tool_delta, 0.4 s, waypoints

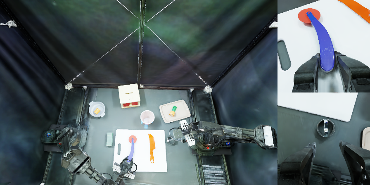R 276 995 165, -36 93 -10, -25 0 97, 41. L -43 1114 39, 36 51 78, 90 1 -43, 26. Camera 1134, 2 90 44, 100 -2 0

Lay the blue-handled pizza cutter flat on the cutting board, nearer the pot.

R501501524500500500493 L501500500500500500519
